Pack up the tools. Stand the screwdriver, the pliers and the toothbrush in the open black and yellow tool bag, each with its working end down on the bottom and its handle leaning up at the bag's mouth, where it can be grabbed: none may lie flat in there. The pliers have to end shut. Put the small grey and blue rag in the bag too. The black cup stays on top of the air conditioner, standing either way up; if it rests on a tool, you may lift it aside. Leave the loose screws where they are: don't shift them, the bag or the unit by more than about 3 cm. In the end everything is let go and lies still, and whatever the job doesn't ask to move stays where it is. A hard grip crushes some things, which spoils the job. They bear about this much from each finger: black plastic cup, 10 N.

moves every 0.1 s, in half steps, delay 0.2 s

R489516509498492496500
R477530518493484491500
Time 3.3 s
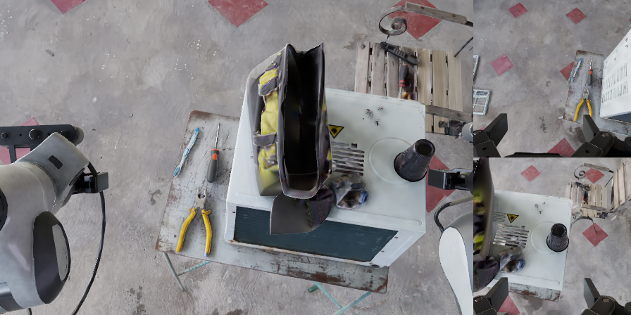C566 R599716340499589546600502499088e586667192 L430715338500588547600499502088e452669189

R466548527487470485500
R462554529484458481500
R462552525480450481500
R466550521480448481500
R467546517479446484478
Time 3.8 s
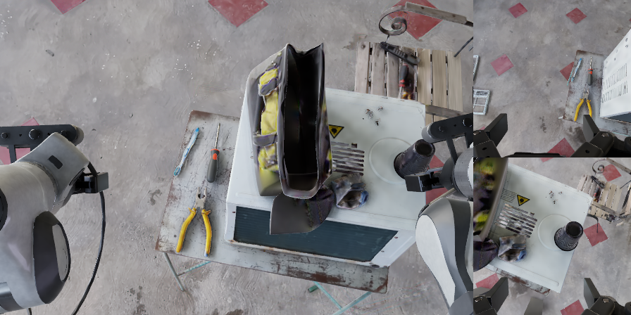C566 R592727344499593537596491526088e590659201 L430715338500588547600499502088e452669189

R467546515479446484478
R467546515479444486461
R467546517479444488471
R467550515479446494470
R465550517479446494480
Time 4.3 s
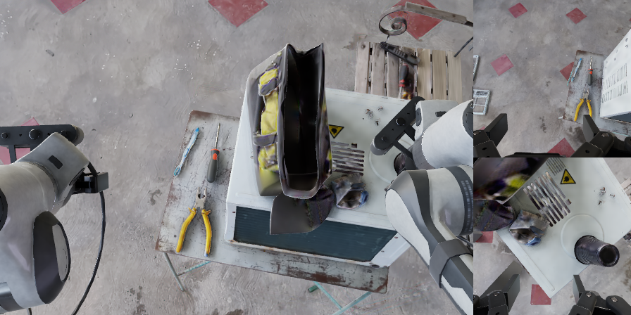C566 R583740348500598518567487573061e596648221 L430715338500588547600499502088e452669189

R459556519482448497490
R456560522484452497500
R462554523490466501500
R468546523496480500500
R485520513500492502500
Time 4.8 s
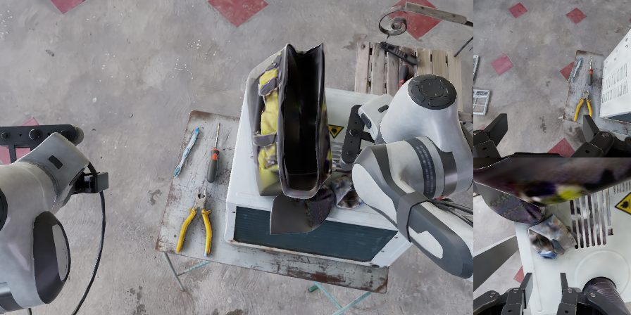C566 R572755352500600501526499597036e595642243 L430715338500588547600499502088e452669189

R494506504
hold
hold
hold
hold
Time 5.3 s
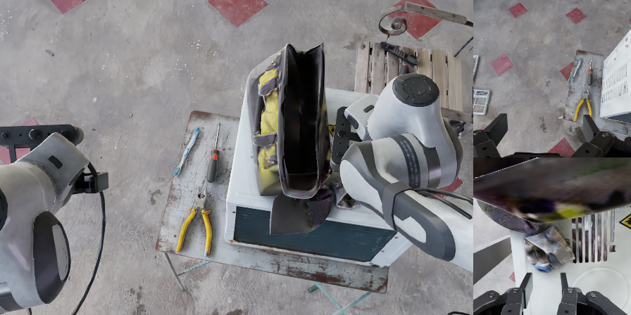C566 R570759355500600501520499598036e593641250 L430715338500588547600499502088e452669189

R498508500500490500500
R498514502500480500500
R496518504500474500500
R497518508500470500500
R496522506500472500500
R499528508500474500500
R498542506500482500500
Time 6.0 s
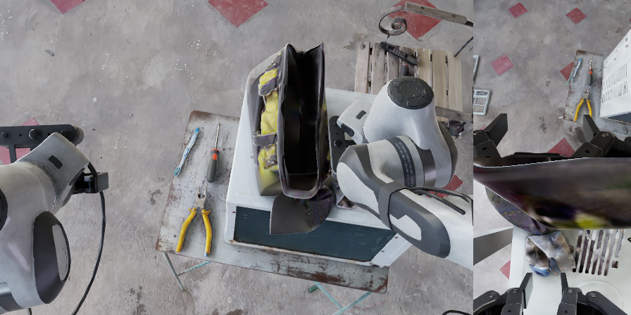C566 R569762355500600500499500600036e592641252 L430715338500588547600499502088e452669189

R498552504502492500500
R498546502
R500532502
R500516502
R498516502
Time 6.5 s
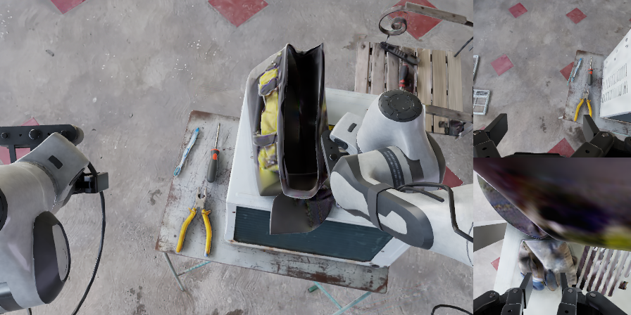C566 R568773356500600500488500599036e590641259 L430715338500588547600499502088e452669189

R498512502
R500508502
R500502502500500500464
R500502502500500500464
R498502502500500500466
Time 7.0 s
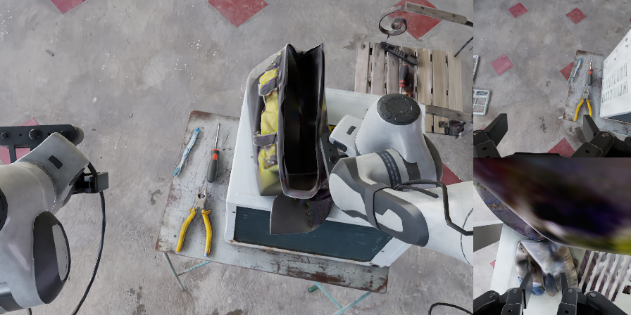C566 R568775356500600500488500599035e589642261 L430715338500588547600499502088e452669189

R500502500500500500476
R500504500500500500486
R500504498500500500488
R500504498500500500488
R500502498500500500488
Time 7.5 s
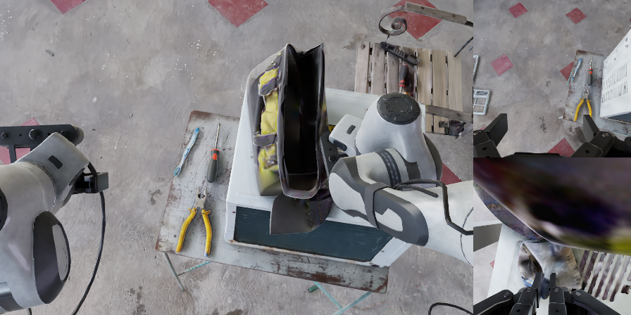C566 R568775356500600500488500599012e589642261 L430715338500588547600499502088e452669189

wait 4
R500490498
R500478498
R500450498
R500430502
R502420502500500498491
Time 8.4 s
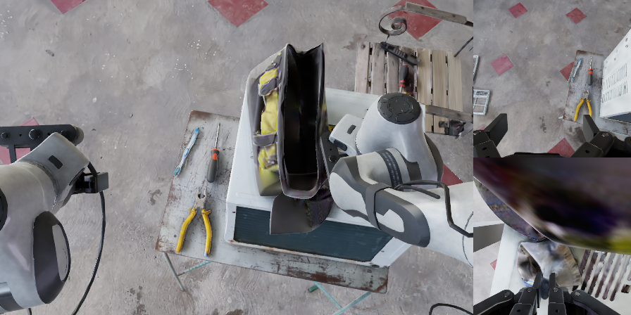C566 R568773356500600500488500599010e589642259 L430715338500588547600499502088e452669189

R504422500500500498491
R502452500500502498491
R502480500
hold
R502496506
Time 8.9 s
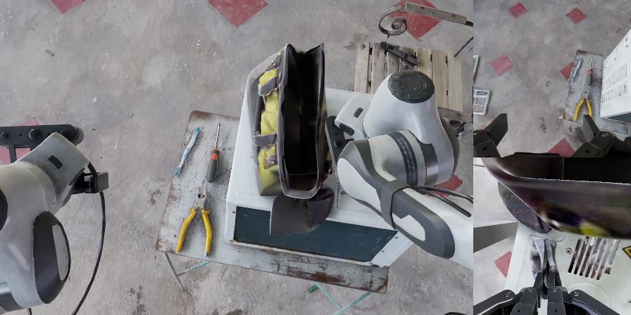C566 R568758356500600500488500599009e594641251 L430715338500588547600499502088e452669189

R502492504
R502494500
hold
hold
hold
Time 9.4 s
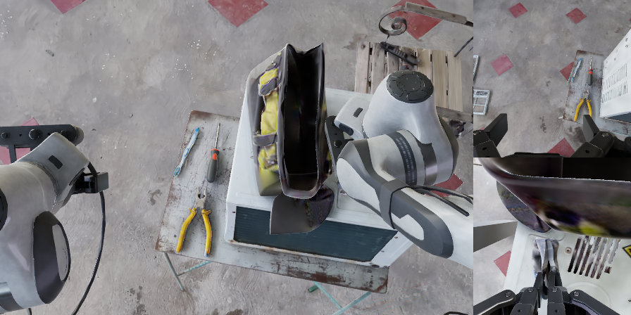C566 R568758356500600500488500599009e593641251 L430715338500588547600499502088e452669189

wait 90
R500492502500496500491
R502482504
R505460516500490500491
R510444525498482500491
R512426545498476500491
R511420559498470500491
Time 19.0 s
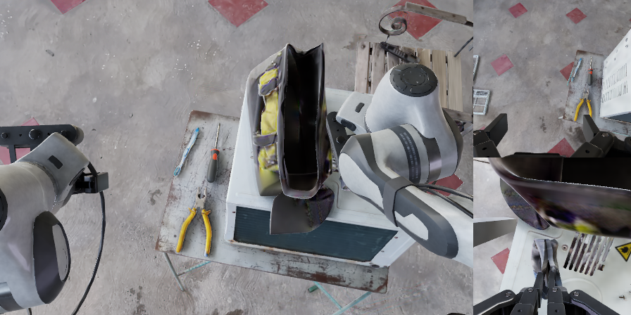C566 R569753358500600501482499598009e594641250 L430715338500588547600499502088e452669189

R499420568496466504491
R493426567494464506491
R483428566497462508491
R475430562497460510491
R463434559497458512491
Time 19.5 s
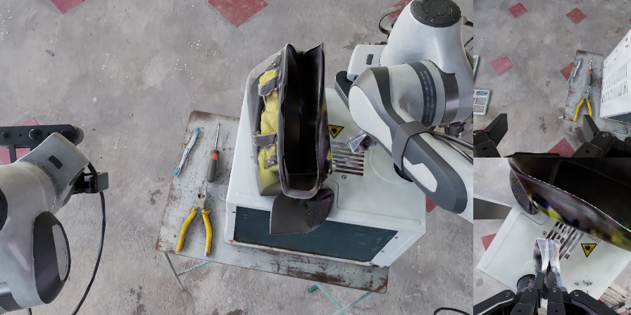C566 R570732374497600500453499588009e591642258 L430715338500588547600499502088e452669189

R457438562497458514491
R447444562499460514491
R443448563499462514491
R435454563499464512491
R431456566501466512491
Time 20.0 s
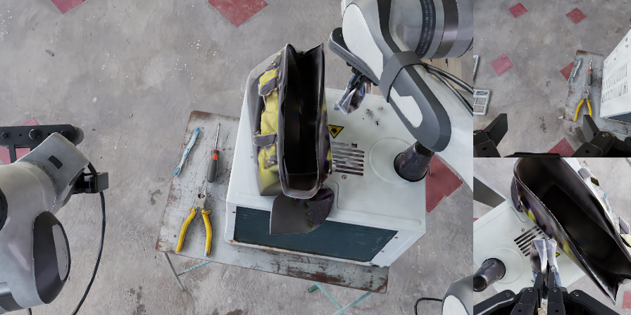C566 R559716390487599497424491564009e583644273 L430715338500588547600499502088e452669189

R437476559501472508491
R446494546500476506491
R462518527502482504491
R475528516502488502491
R484550503502494502491
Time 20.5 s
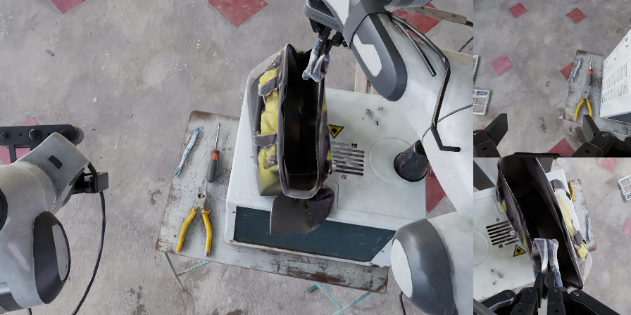C566 R543710404480598494411484542009e574651289 L430715338500588547600499502088e452669189

R486568499
R486578497498512500491
R486568495494526498491
R486552495490546497491
R488548499488560497491
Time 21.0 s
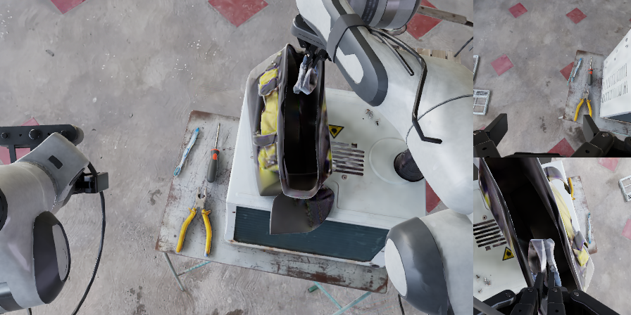C566 R539725404480598494412485545009e573652290 L430715338500588547600499502088e452669189

R492544501488564497491
R492542499488564497491
R490542497488564495491
R488544497488564495491
R488552499490550497491
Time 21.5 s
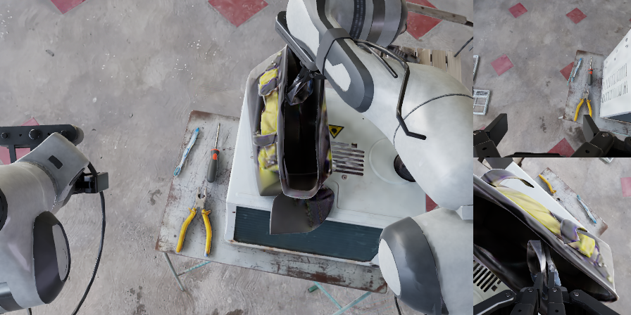C566 R537737403480598494450495586009e571653291 L430715338500588547600499502088e452669189

R490556499492538499491
R492552499496520500491
R490544499
R492534499
R494532500
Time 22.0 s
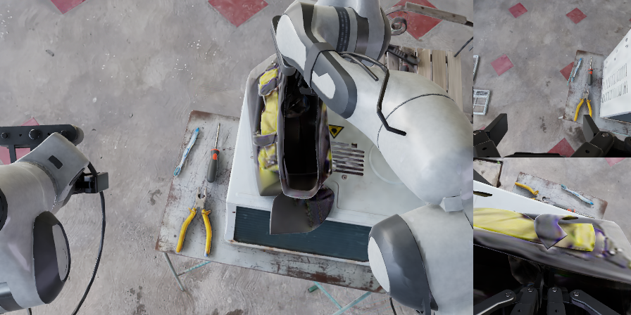C566 R535750402480598494483503598009e569654293 L430715338500588547600499502088e452669189

R494516502
R496504502
hold
hold
hold
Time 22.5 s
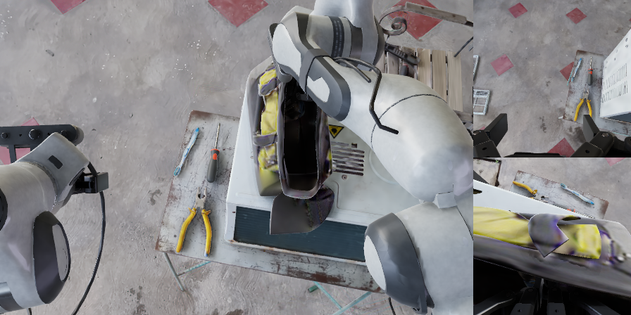C566 R534755403480598494483502599009e568655294 L430715338500588547600499502088e452669189

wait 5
R500500500500500500523
R500500500500500500523
R500500500500500500523
R500500500500500498514
hold
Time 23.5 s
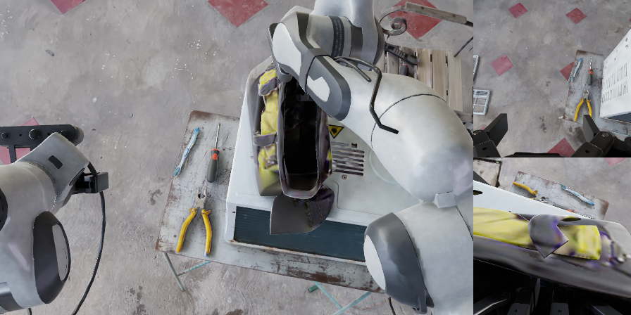C566 R534755402479598494483502598023e568655294 L430715338500588547600499502088e452669189

hold
hold
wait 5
R506478502500502500500
R510456503500506500500
R514426503498512500500
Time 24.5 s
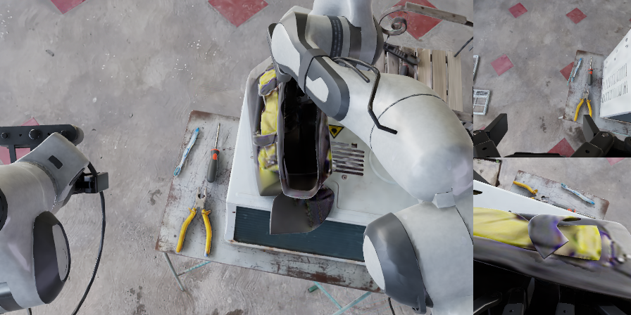C566 R534755403480598494483502599032e568655293 L430715338500588547600499502088e452669189

R514416503496516500500
R507412507494522498500
R501412510494528498500
R483430511496532496500
R473448510498534494500
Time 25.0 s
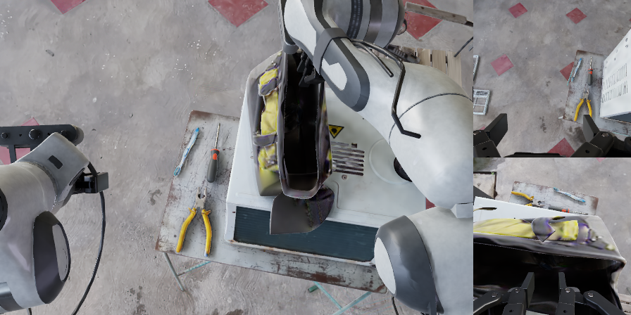C566 R536735404480598495499505600032e570653291 L430715338500588547600499502088e452669189

R446476508503540492500
R428490506507546491500
R412516501509548493508
R409534497510548495508
R411550493512544495518
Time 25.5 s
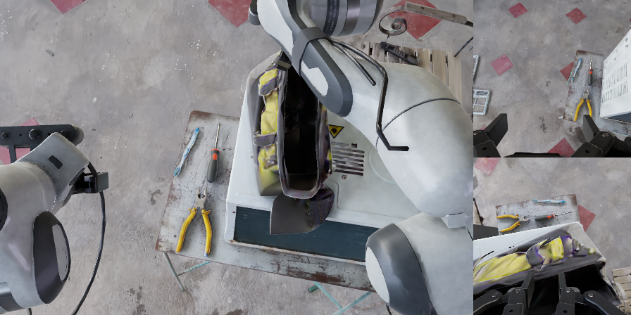C566 R523726406484599503536503593033e567653290 L430715338500588547600499502088e452669189

R413558491514542495511
R417566485514542497520
R420572484514542499511
R428580480516540501520
R432582477516538501511
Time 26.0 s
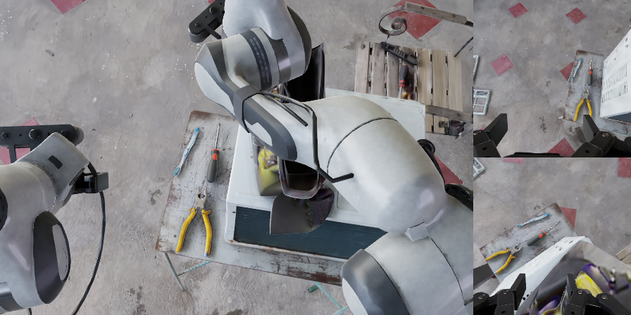C566 R500740403493598518571492570057e558655286 L430715338500588547600499502088e452669189

R439588469516536503519
R443590468516536503510
R449596464516534503515
R451598462516532503507
R457598459516530505506
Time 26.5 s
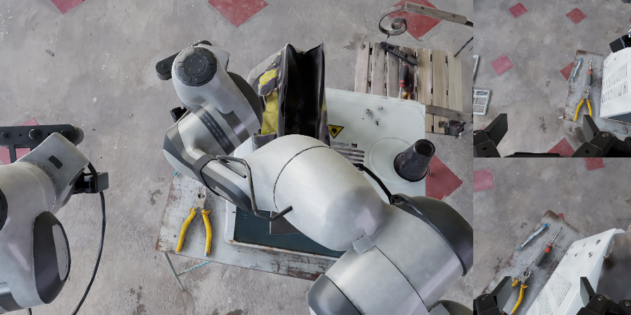C566 R482763395500594533591486540082e547659283 L430715338500588547600499502088e452669189

R460600455517528507500
R466604451517526507500
R470606448516524505500
R478608448514522505500
R484612447515522507500
